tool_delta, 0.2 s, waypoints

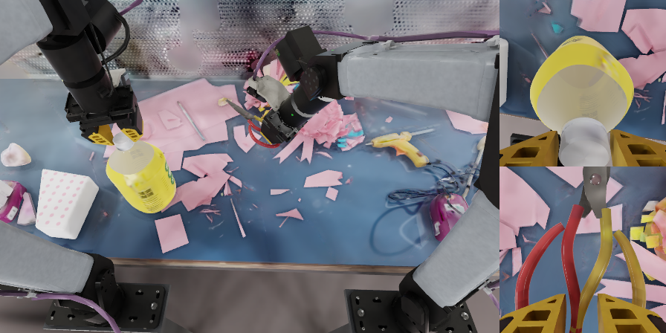R 41 448 423, -39 87 31, 64 1 77, 16. L -238 366 337, 0 100 3, 98 -1 20, 31. Camera 566, -2 81 59, 100 2 0

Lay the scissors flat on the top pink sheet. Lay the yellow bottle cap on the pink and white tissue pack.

R562509546499501497484 L497499505501496501469
